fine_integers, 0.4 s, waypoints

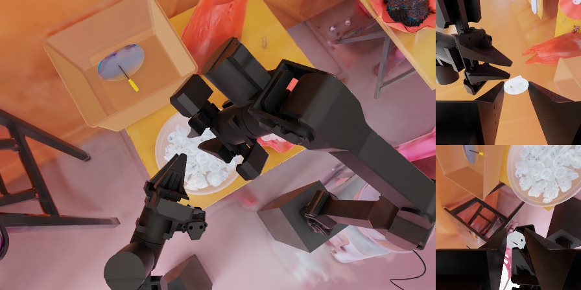R 267 -46 315, 34 52 -78, -83 -23 -51, 24. L 258 -2 299, 58 -80 14, 40 13 -91, 30. Camera 131 -5 796, 22 -13 -97, -54 -84 -1
26673,-4629,31507,-20524,13712,140,2403,25772,-186,29907,-1847,16697,-16738,2992

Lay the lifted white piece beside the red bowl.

25036,-3240,32568,-20515,13079,396,2451,25765,-195,29915,-1848,16697,-16745,2343
